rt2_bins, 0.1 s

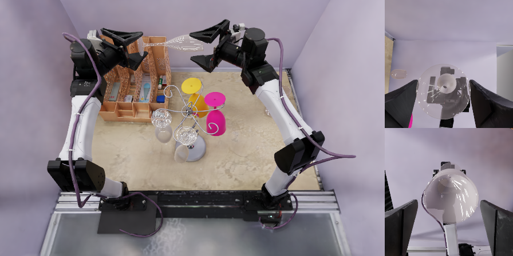R 408 3 476, 56 83 -1, 0 -1 -100, 88. L 428 186 471, 83 -55 -2, 2 -1 100, 69. Camera -161 11 951, 49 0 -87, 0 -100 0

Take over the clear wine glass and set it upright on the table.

0 131 130 128 128 128 128 1 128 128 128 128 128 128 173
